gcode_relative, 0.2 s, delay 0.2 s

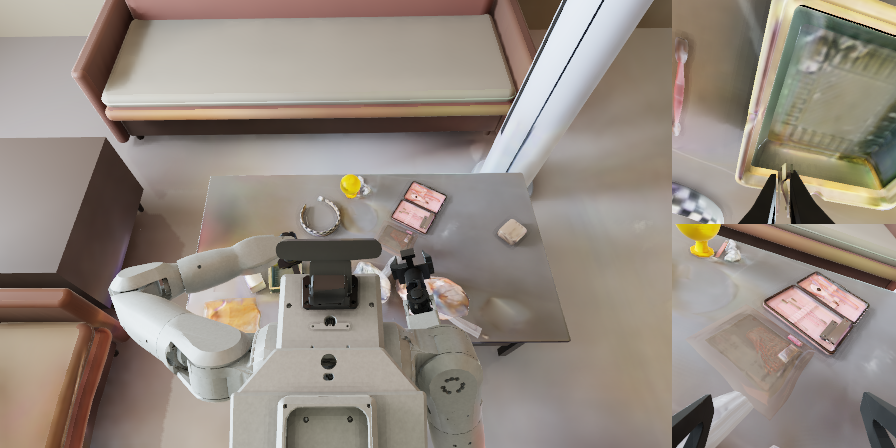R 438 -251 116, 92 0 -40, 11 -96 26, 89. L 451 153 61, 21 5 -98, -35 94 -3, 9. Camera -168 -16 1382, 50 1 -86, 0 -100 -1

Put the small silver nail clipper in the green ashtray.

T2 G91 G1 X-6.6 Y-0.4 Z5.1 A-0.1 B-0.2 C0.0 S0.0
